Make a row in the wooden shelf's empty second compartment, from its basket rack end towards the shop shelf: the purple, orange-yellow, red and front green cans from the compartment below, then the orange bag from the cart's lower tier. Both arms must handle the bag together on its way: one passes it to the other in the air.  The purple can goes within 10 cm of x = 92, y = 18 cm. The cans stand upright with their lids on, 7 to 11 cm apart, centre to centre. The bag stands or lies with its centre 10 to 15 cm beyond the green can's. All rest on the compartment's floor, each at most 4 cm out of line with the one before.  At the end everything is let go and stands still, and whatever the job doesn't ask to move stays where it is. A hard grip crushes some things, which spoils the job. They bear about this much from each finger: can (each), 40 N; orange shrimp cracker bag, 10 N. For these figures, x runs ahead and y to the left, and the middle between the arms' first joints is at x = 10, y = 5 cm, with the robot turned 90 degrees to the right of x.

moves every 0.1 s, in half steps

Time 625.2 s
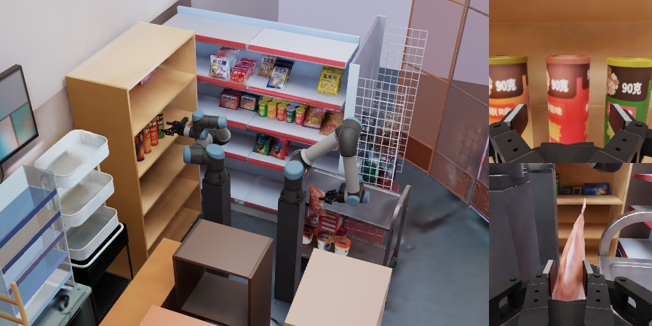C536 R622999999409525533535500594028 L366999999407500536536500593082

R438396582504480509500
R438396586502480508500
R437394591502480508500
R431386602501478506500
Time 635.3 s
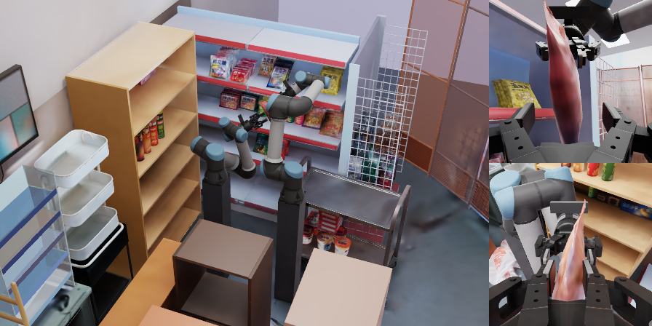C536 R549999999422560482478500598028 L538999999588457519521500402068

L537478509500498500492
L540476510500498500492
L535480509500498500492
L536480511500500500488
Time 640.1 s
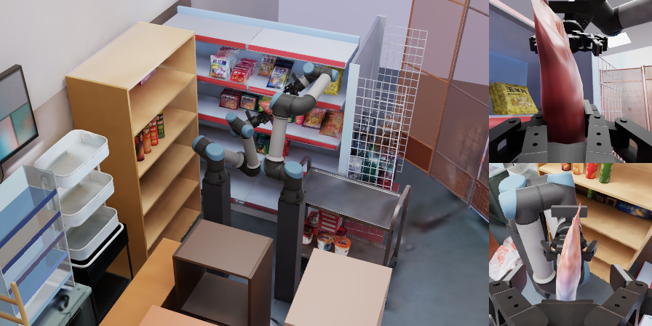C536 R563999999422560482478500598084 L549999999588458519521500402027

R509496502
R509496502
R509496502
R509496502
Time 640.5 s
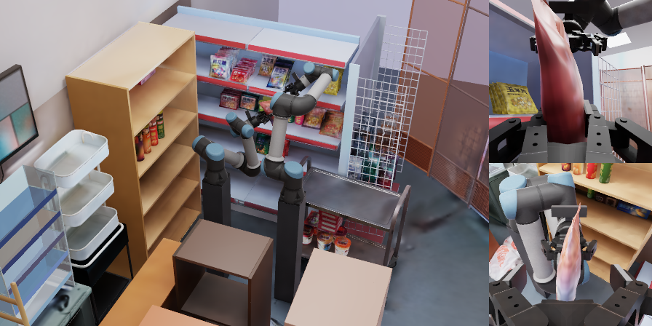C536 R564999999422560482478500598084 L549999999588458519521500402027

R509496502
R508494500
R508496500
R506496500
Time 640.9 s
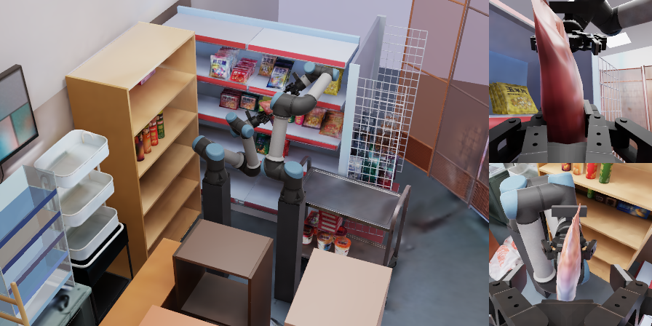C536 R565999999422560482478500598084 L549999999588458519521500402027

R504498501
hold
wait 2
L500500506500498500500
L492500525498490500500
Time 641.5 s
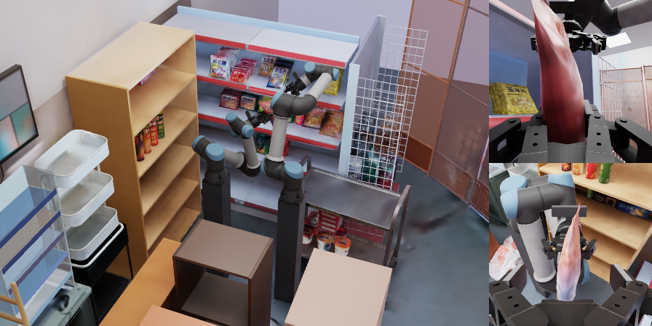C536 R565999999422560482478500598084 L549999999588458520522500402027

L480500553494480500500
L465502588490468501500
L443504624485454500500
L419508659481442499500
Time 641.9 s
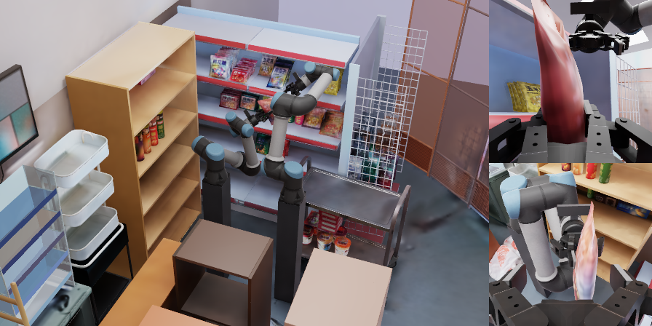C536 R565999999422560482478500598084 L546999999585458531533496406027

L389512688479428499500
L357518708475416500500
L319526720473406501500
L350522671480424501500
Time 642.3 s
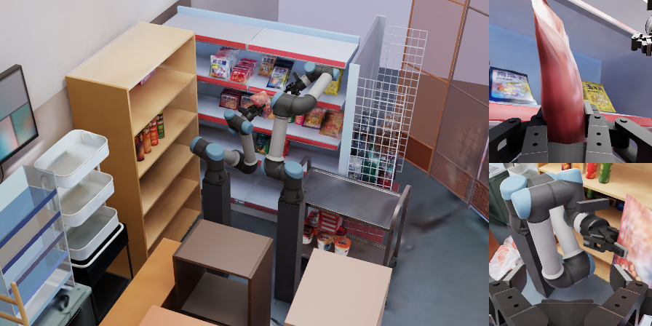C536 R565999999422560482478500598084 L530999999570462561561488422027

L321528670478418502500
L288534664476410502500
L324528628482428501500
L285536628478416502500
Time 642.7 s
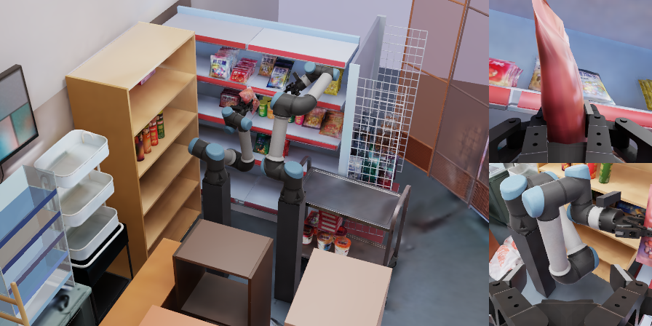C536 R565999999422560482478500598084 L508999999545469584583482448027

L247542617476406502500
L292534589480424503500
L252540578478412504500
L221544557476402504500
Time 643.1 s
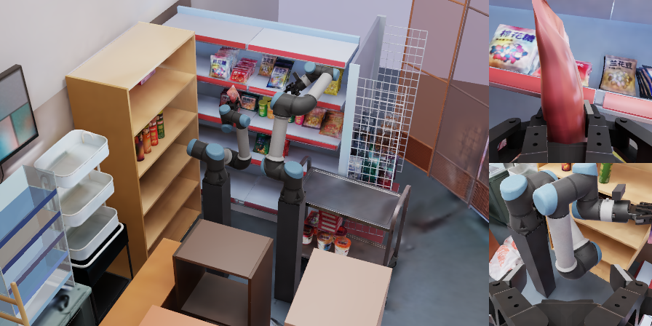C536 R565999999422560482478500598084 L481999999514478596596479482027

L273534540480422503500
L243538519478410504500
L225538492476404504500
L280530486481424505500
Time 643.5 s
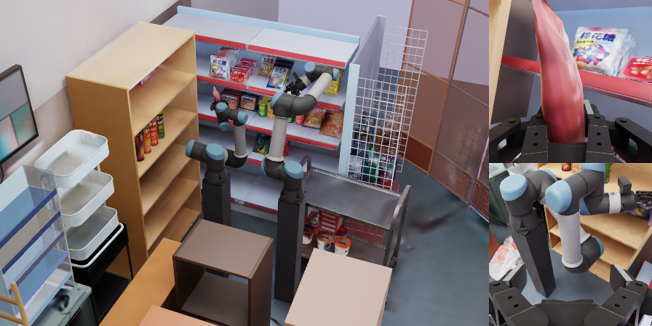C536 R565999999422560482478500598084 L450999999478486596596481520027

L259532463479416505500
L253530438477412506500
L242528412475404506500
L296520422481422505500
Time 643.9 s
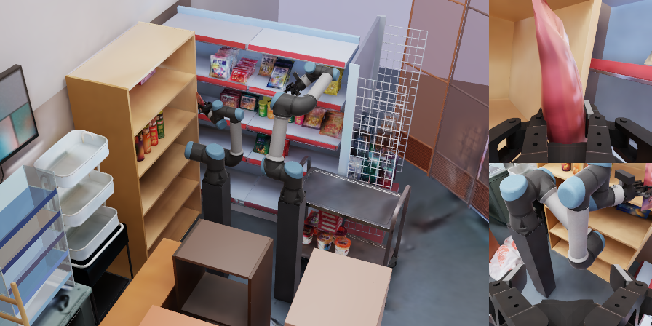C536 R565999999422560482478500598084 L421999999445494583583486554027

L304518406481422505500
L320514396481424505500
L327510383481424505500
L343508379481426505500
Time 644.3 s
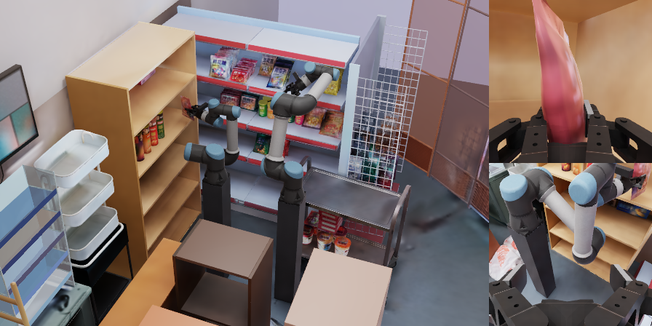C536 R565999999422560482478500598084 L399999999422498562562493578027

L365504386483434506500
L394500401487446505500
L425498426491460504500
L455498452492474502500
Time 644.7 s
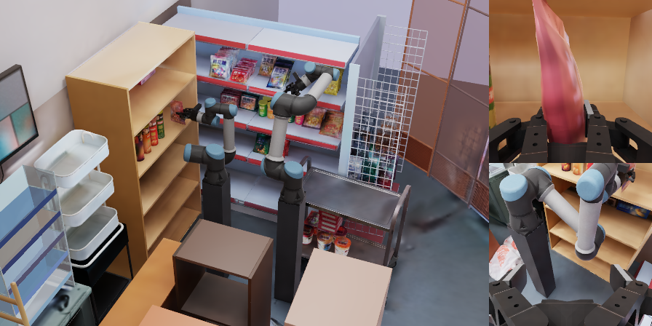C536 R565999999422560482478500598084 L385999999409499542542499591027

L474498472496486501500
L486498485498492500500
L494498491
L497498497
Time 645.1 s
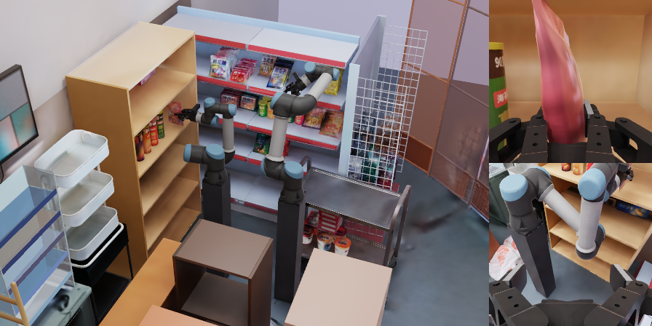C536 R565999999422560482478500598084 L383999999407500538538500593027

hold
hold
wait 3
L489502505
L478504510
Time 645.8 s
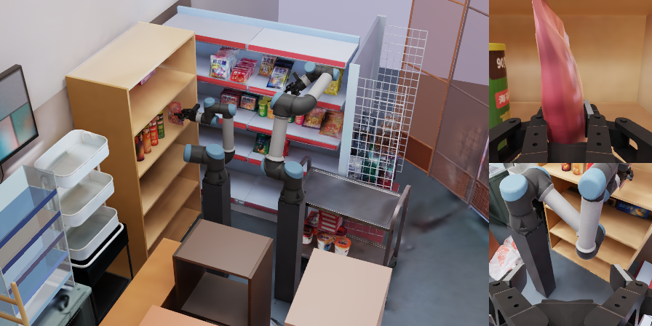C536 R565999999422560482478500598084 L382999999407500537537500593027

L470506512
L465508515
L461510518
L457512519
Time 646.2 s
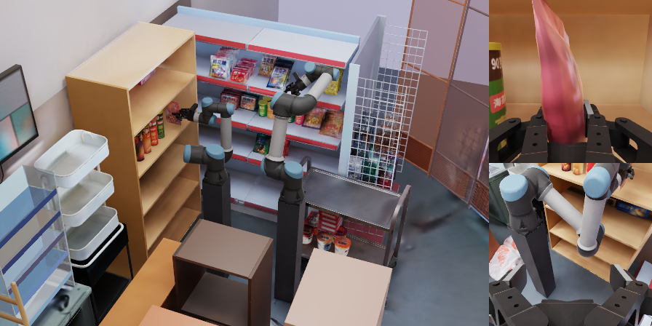C536 R565999999422560482478500598084 L378999999407500537537499593027

L467510517
L465512517
L465512517
L461514518
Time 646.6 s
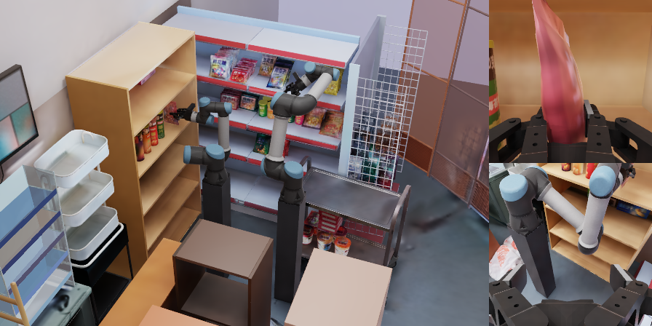C536 R565999999422560482478500598084 L374999999407499537537499593027

L469514514
L472522513
L478530512
L480538509
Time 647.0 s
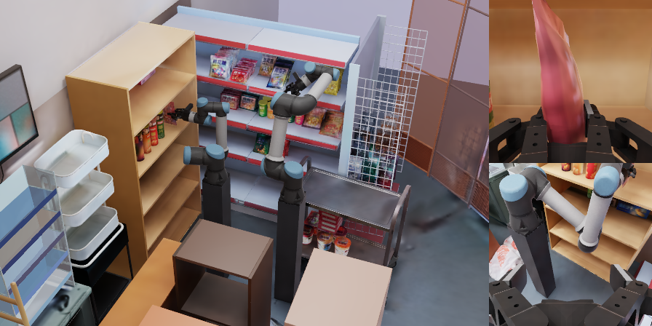C536 R565999999422560482478500598084 L370999999407499537537499593027

L486538508
L491536506
L495528503
L499524502
